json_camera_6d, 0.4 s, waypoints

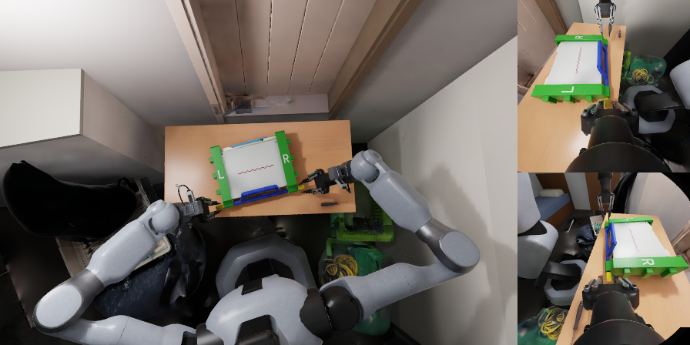R 165 60 1320, -63 27 73, -24 -96 14, 29. L -149 132 1307, 50 0 87, 24 96 -13, 24. Camera 1363, 0 -14 -99
{"right": {"position": [0.165, 0.060, 1.320], "rotation": [-0.740, 0.089, -0.666, -0.242, -0.960, 0.141], "gripper": 0.029}, "left": {"position": [-0.149, 0.132, 1.307], "rotation": [0.834, -0.273, -0.480, 0.239, 0.962, -0.133], "gripper": 0.024}}

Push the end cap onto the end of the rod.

{"right": {"position": [0.185, 0.048, 1.305], "rotation": [-0.746, 0.088, -0.660, -0.236, -0.962, 0.139], "gripper": 0.030}, "left": {"position": [-0.169, 0.130, 1.290], "rotation": [0.835, -0.274, -0.477, 0.240, 0.962, -0.132], "gripper": 0.024}}
